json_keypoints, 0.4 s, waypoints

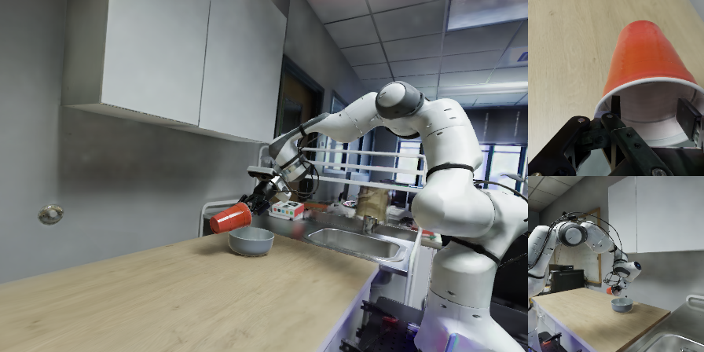R 633 10 297, 18 75 -64, 97 -24 -1, 57. Camera 84 736 496, 54 -84 -5, -83 -54 10
{"arm": {"points": [611.5, -80.0, 373.9, 595.9, 18.7, 297.2, 670.2, 0.4, 296.8]}}

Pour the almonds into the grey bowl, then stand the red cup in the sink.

{"arm": {"points": [606.2, -120.7, 324.3, 596.0, -0.1, 289.1, 670.8, -18.5, 288.9]}}
